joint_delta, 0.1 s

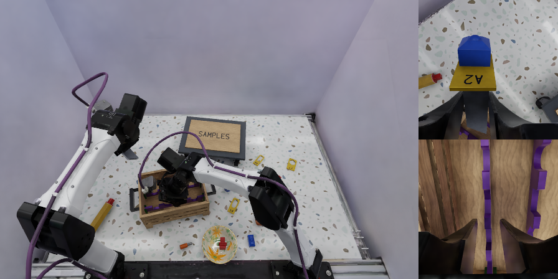R joints 57 128 108 -49 -21 -41, 234 132 68, -14 48 -87, 98 20 -5, 30. L joints -16 90 96 -70 -40 -56, 350 299 263, 48 53 -70, 76 -65 3, 28. Camera -110 21 871, 62 -2 -78, -2 -100 2

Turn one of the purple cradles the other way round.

R500500500499500500496 L500500500500500500472
